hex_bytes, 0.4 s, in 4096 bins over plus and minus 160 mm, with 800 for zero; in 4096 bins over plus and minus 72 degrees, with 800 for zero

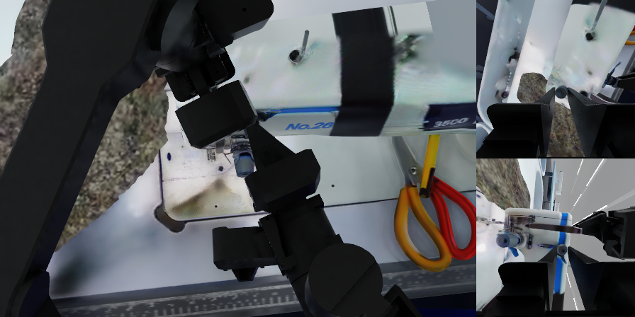R 19 639 242, -39 4 92, -10 -99 0, 15. L -39 601 320, 16 92 36, 43 27 -86, 15. Camera 847, 0 95 33, 100 0 0

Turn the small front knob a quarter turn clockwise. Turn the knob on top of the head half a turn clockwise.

804804800802800C75E217FE7EE80E8087F8D53E2C
